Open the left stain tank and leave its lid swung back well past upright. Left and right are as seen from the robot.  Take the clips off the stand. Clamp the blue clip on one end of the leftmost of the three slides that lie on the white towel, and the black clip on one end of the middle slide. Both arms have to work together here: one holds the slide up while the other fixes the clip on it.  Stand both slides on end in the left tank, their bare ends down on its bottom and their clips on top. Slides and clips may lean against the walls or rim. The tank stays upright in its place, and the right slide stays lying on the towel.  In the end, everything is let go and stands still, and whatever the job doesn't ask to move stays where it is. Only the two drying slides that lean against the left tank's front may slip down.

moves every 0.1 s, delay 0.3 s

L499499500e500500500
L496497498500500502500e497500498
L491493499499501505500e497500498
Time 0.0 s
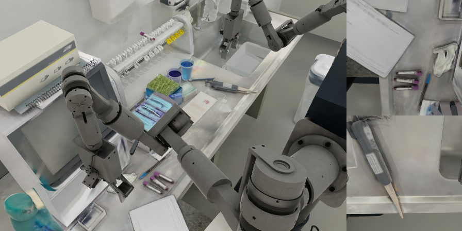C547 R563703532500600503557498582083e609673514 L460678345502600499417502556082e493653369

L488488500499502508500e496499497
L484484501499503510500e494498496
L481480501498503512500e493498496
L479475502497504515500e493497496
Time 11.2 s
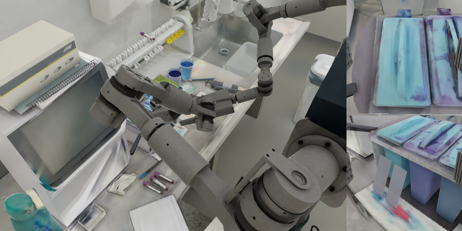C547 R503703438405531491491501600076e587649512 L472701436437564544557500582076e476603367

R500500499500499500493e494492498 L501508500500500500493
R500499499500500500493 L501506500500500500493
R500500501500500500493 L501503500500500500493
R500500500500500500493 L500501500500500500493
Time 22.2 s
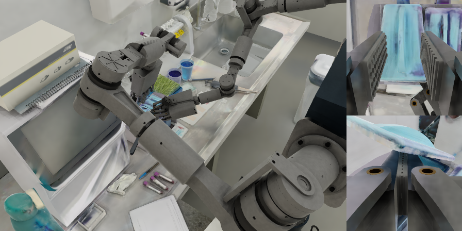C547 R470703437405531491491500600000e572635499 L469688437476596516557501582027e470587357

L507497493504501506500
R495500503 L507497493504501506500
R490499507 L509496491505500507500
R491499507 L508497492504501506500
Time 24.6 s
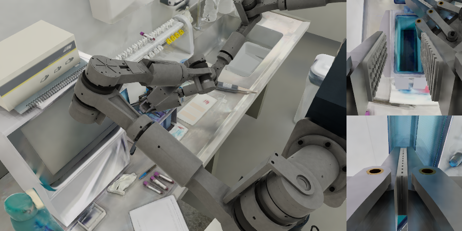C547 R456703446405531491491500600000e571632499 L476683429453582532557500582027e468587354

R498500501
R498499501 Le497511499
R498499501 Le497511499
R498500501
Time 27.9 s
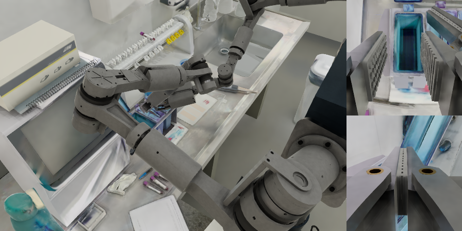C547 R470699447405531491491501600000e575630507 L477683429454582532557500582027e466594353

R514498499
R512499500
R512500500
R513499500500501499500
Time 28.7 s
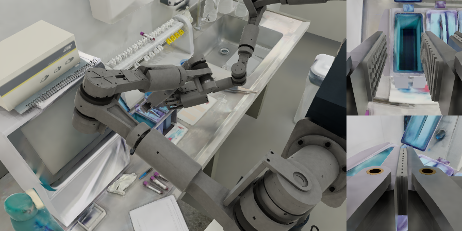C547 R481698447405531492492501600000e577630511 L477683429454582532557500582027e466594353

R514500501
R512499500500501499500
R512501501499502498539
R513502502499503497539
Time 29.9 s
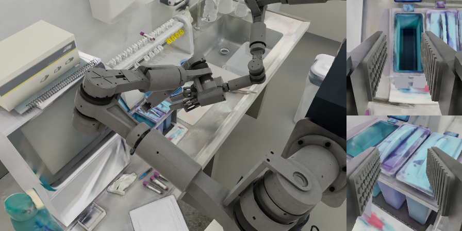C547 R498699450409541502504504600038e578630512 L477683429454582532557500582027e466594353

R507501503499505496500
R508503504499506496500
R511505506498508494500
R511505505497508493500
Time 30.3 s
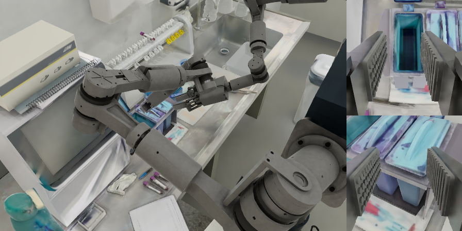C547 R503701452413549510515506599038e576628509 L477683429454582532557500582027e466594353

R507503504498505495500e495492495
R507503504499505496500e494491494
R509503506499507494500
R510505505498508493500
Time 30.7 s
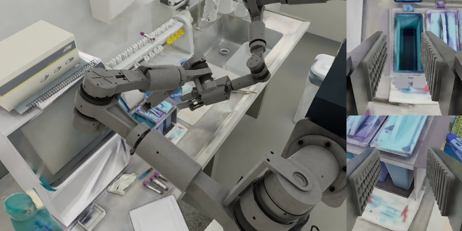C547 R507703455419556517525507596038e575628508 L477683429454582532557500582027e466594353

R507503504498506496500
R508503504498505496500
R510505506498507494500
R511505507498508493500e496494496
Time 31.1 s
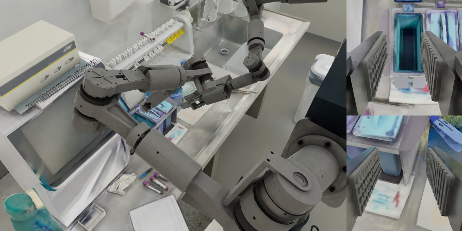C547 R511705457426563524536506593038e573626506 L477683429454582532557500582027e466594353

R507503505498506495500e496492497
R506502504499505496500
R510504506498507494500
R511505506498508494500
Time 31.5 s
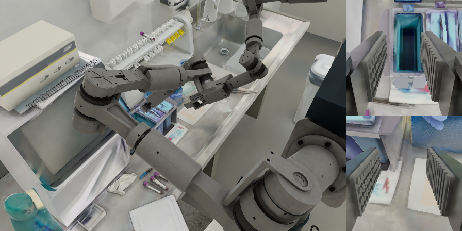C547 R516708460436571529546505589038e572626505 L477683429454582532557500582027e466594353

R508504504499506496500
R504506505499505496500
R504510506498505496500
R504511507498505496500
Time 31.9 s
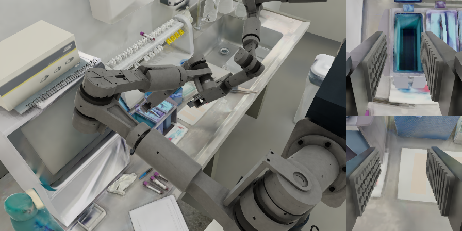C547 R519709462444576534555503584038e572625504 L477683429454582532557500582027e466594353

R504512507499505495500
R502509505499504496500
R499509504
R497511504
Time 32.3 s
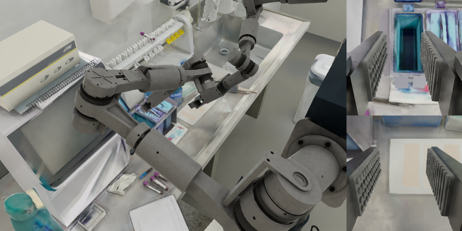C547 R521714466453580536562501578038e573627504 L477683429454582532557500582027e466594353

R497511504
R497510504
R497509503
R498508503500501499500
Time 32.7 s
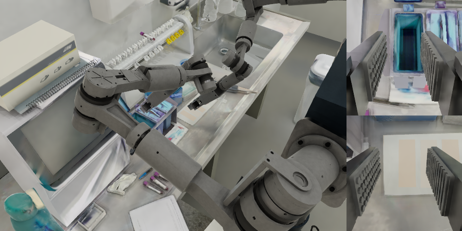C547 R520718467455582536564501577038e573629505 L477683429454582532557500582027e466594353

R498507502
R498507502
R498506502
R498505502
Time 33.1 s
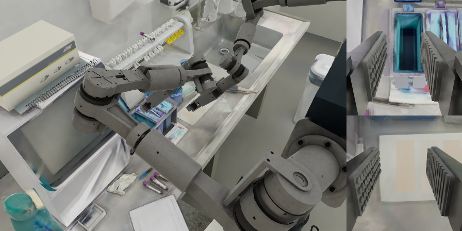C547 R519722468456582537564501576038e574631505 L477683429454582532557500582027e466594353

R498505501
R499505501
R499504501
R498503501
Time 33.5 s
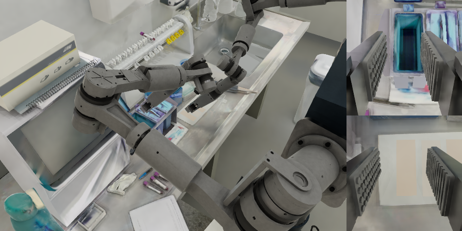C547 R518724469456582537565501576038e574632505 L477683429454582532557500582027e466594353

R498503501
R499503501
R500503501
R500503501
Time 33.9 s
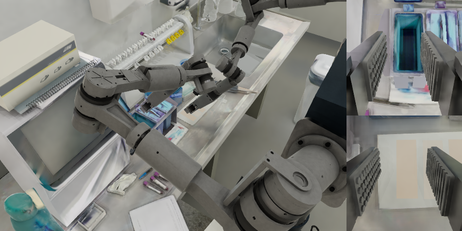C547 R517725469456582537565501576038e574633505 L477683429454582532557500582027e466594353

R499502501
R499502500
R499502500
R499502501
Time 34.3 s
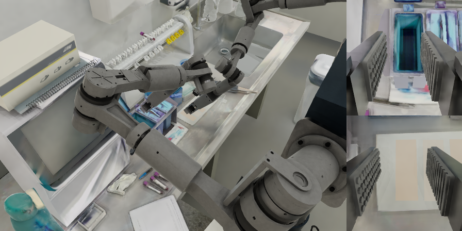C547 R517727470456582537565501576038e575634505 L477683429454582532557500582027e466594353

R500502501
R500502501
R499502501
R499502501
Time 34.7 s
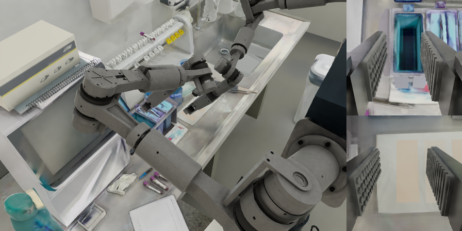C547 R517727470456582537564501576038e575634505 L477683429454582532557500582027e466594353

R499502500
R499502500
hold
hold
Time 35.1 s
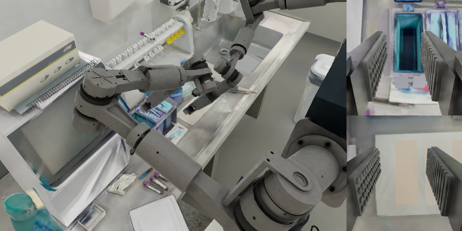C547 R516728470456582537565501576038e575635505 L477683429454582532557500582027e466594353

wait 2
R500502502500500500495
R499504504500500500495
R498504504500500500493
R498504504500500500493
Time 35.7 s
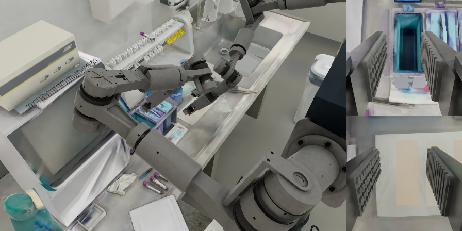C547 R516729470456582536564501576038e575635504 L477683429454582532557500582027e466594353

R499504503500500500493
R499504503500500500493
R498504503500500500493
R498504503500500500493
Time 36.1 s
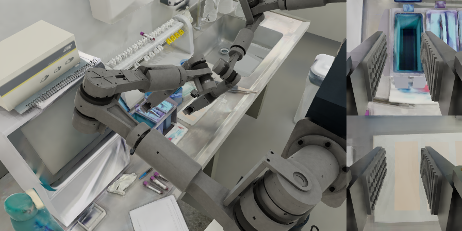C547 R515730471456582536564501577026e576636505 L477683429454582532557500582027e466594353

R499504503500500500493
R499505503500500500494
R499505503500500500495
R499504503500500500495
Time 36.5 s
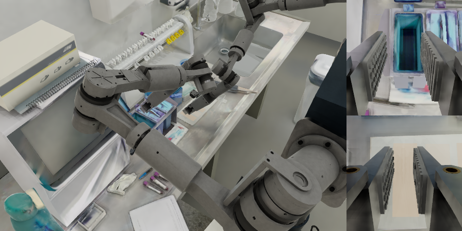C547 R514732472456582536564501577015e576637505 L477683429454582532557500582027e466594353

R499505501500500500495
R500505499
R500503499
R502502498
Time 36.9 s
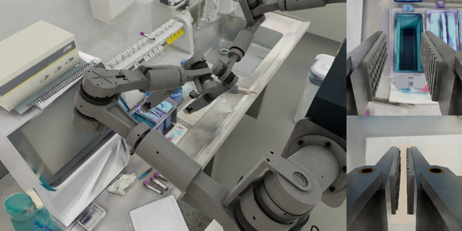C547 R514734474455582536564501577002e577638506 L477683429454582532557500582027e466594353

R503501498
R503501498
R502501498
R501501499
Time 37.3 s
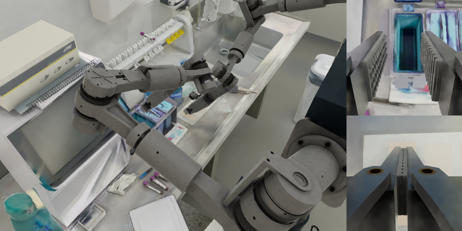C547 R514735473456582536564501577000e577638505 L477683429454582532557500582027e466594353

R502501499
R502501499
R502501498
R502501498
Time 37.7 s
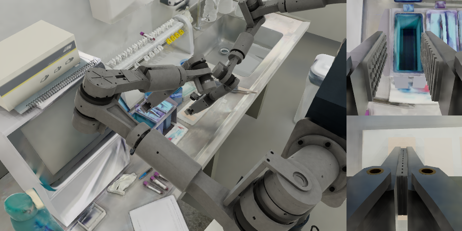C547 R515736473456582536564501577000e577639505 L477683429454582532557500582027e466594353

R501501499
R501501499
R502501498
R502501498
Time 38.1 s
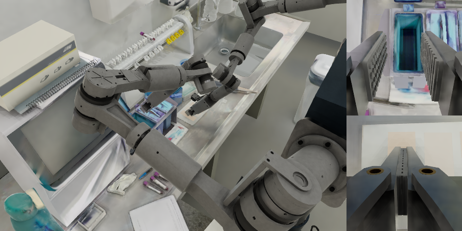C547 R516736472456582536564501577000e577639505 L477683429454582532557500582027e466594353

R502501499
R502501499
R501501499
R501501499
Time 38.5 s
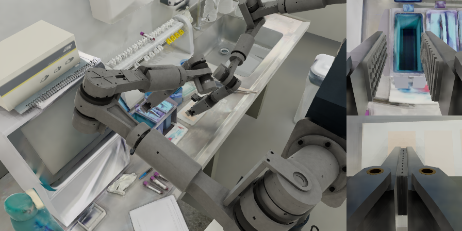C547 R516736472455582536564501577000e577640504 L477683429454582532557500582027e466594353

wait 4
R501500499
R502500499
R502500498
R502500498
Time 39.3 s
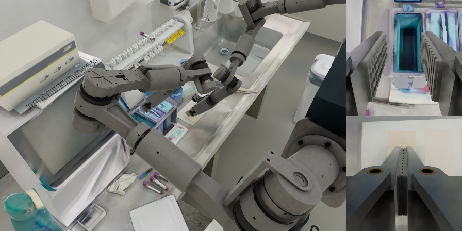C547 R516736472455581537564501577000e577640504 L477683429454582532557500582027e466594353

R502500499
R501500499
R501500498
R502500498
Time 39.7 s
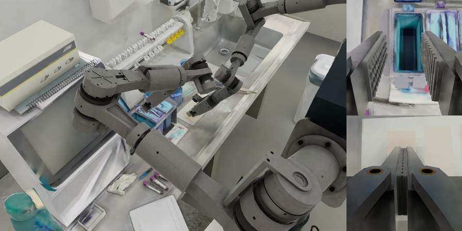C547 R517736471455581537564501577000e577640504 L477683429454582532557500582027e466594353

R502500498
R502500498
R502500499
hold
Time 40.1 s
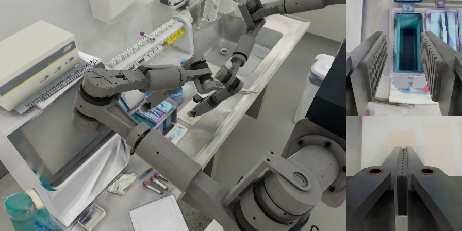C547 R518736470455581537564501577000e577640504 L477683429454582532557500582027e466594353

hold
hold
hold
R502500497
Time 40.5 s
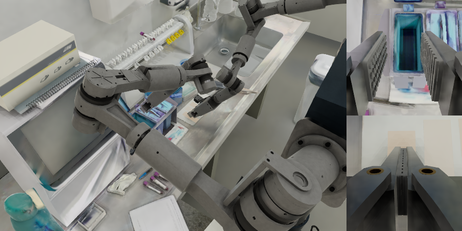C547 R518736470455581537564501577000e577641503 L477683429454582532557500582027e466594353

R505500495
R507500494
R507500493
R506500494
R505500496
R503500498
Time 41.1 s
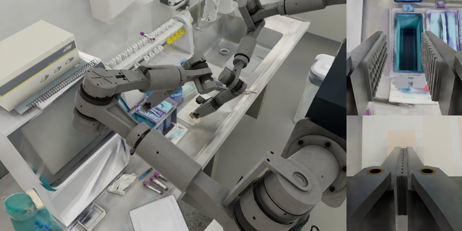C547 R521736468455581537564501577000e576641503 L477683429454582532557500582027e466594353

hold
R500494500
R500488499500500499500
R499491499
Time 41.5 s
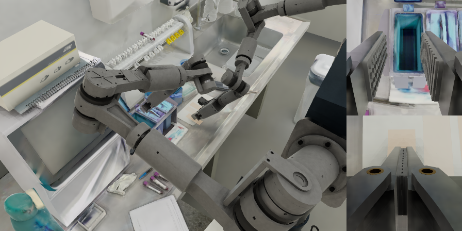C547 R522736467455582537564501577000e576641502 L477683429454582532557500582027e466594353

R501497498495499494538
R505500496490499488538
R504499498490501488530
R503499499491501490510
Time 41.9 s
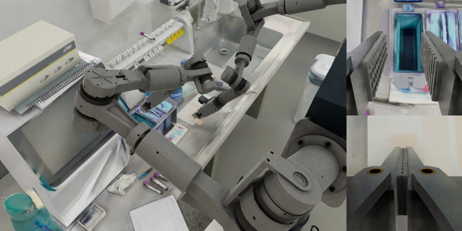C547 R524734465458584534564500577004e576640503 L477683429454582532557500582027e466594353

R502499499494500493500
R502499499494500493500
R503499497493500492500
R502500499494501492500
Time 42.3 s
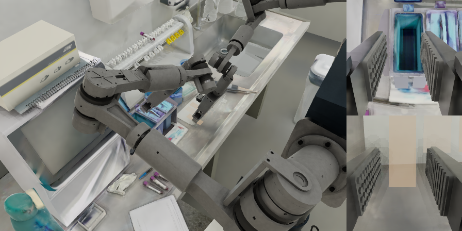C547 R526735464474594522564500577037e578636509 L477683429454582532557500582027e466594353

R501500499496501495500
R501499499496500496500
R503500498495500494500
R502500499496501495500
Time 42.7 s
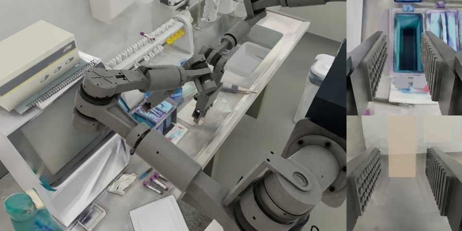C547 R528734462485598513564500577037e579635511 L477683429454582532557500582027e466594353

R501500499496500495500
R500500500497500497500
R500500499498500498500
R502500499497500496500
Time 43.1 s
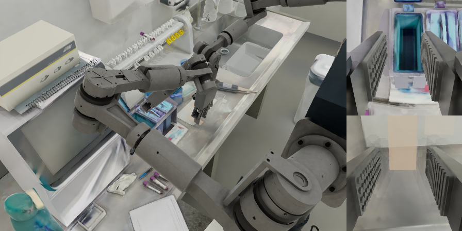C547 R529735461494600505564500577037e579635512 L477683429454582532557500582027e466594353

R502500499496500496500
R501500499498500498500
R500501500
R499502500
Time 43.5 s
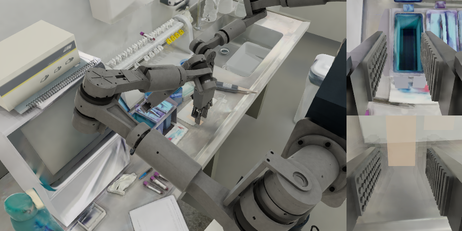C547 R529735461498600502564500577037e580636512 L477683429454582532557500582027e466594353

hold
R500502500
R500502500
R500502500499500499500
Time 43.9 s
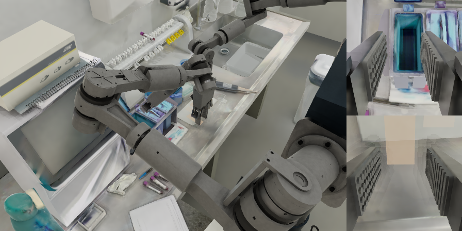C547 R530735461499600501564500577037e580636512 L477683429454582532557500582027e466594353

hold
hold
hold
hold
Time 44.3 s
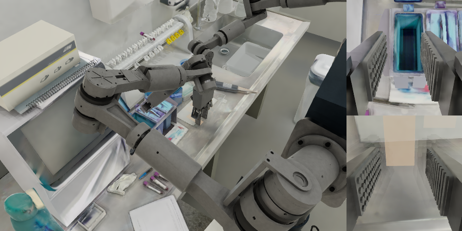C547 R530736461500600500564500576037e580637511 L477683429454582532557500582027e466594353

hold
R500503499 L500500501501502503500
R500506497 L500500502502503506500
R500506498 L501502503504506509500
R500505499 L501503504505509512500e500518505
R500504500 L501504503504510513500e501522505
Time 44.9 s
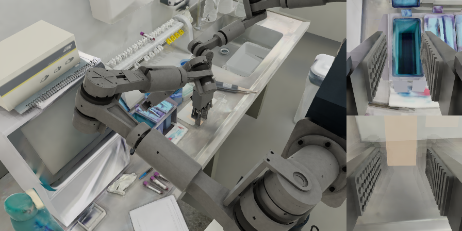C547 R530737460500600500564500577037e580637511 L476682430451580535559501581027e466595354

R500504500 L502504504505510513500
R500502500500499500495 L502504504505510513500
R501501500500499500495 L502505503504510513500
R500500500500500500493 L501505504505509514500e501529502
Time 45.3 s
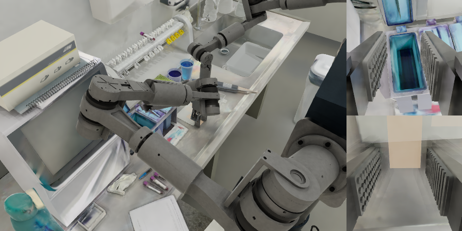C547 R529739460500600500564500577037e580639510 L476683433443567547568507573027e467601356

R500500500500500500493 L501504504505509514500e499535498
R500494500500500500493 L502506503504509512500
R500488500500500500493 L501506502504508511500
R500489499500500500494 L501504501503506508500
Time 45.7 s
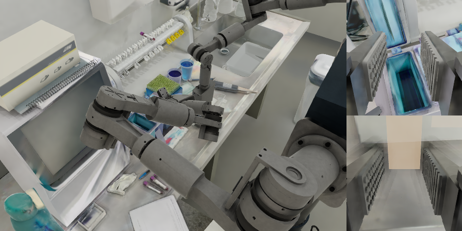C547 R529739460500600500564500577030e580639510 L477683435438549562576517563027e468610358

R500489500500498500495 L500503501501504506500e497517493
R499487500500496500495 L500501502502504506500e496519491
R499486500500496500507 L500503500502504505500
R499486500500496500500 L500503501502504505500
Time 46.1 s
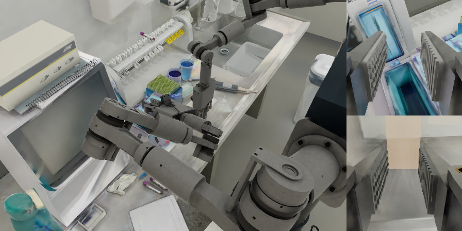C547 R530735460500600500562500578025e579636511 L478684437440535571580527554027e468619357

R499486501500496501500 L500502501502504506500
R499486500500495501500 L500502501502503506500e497514492
R500486500501493500500 L500501502502503505500e496515490
R499486500500493500500 L499503501502504504500
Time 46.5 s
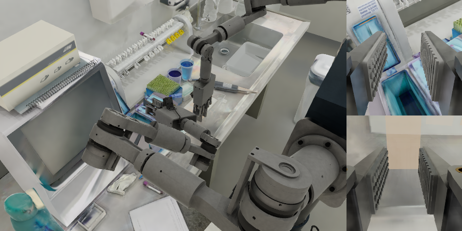C547 R530730460500600500558500581025e579633512 L479685438442529576581531550027e467623356

R499486500500493500500 L499502501502504505500
R499486500500494500500 L500501501501503506500
R499491500500496500500 L500501501501502504500
R499491501500496500500 L500501501501503503500e496511490
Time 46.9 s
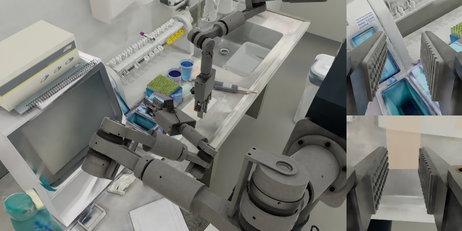C547 R530724460500600500549500587025e578630513 L479685439444521580581536547027e467628353

R499487500500494500500 L500501501502504505500e496513488
R499486500500493501500 L499502500502503505500
R499486500500493501500 L500502501502503505500
R500486500500493500500 L500501502502504505500
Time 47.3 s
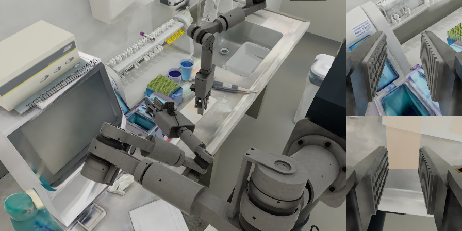C547 R530719460501600500542500591025e578627513 L480685440448516584581540543027e466630352

R499491500500496500500 L500502501501502503500
R499491500500496500500 L500501501502502504500e498509493
R500488499500493500500 L501501502502504506500e497509491
R499486499500492500500 L499502501502504506500
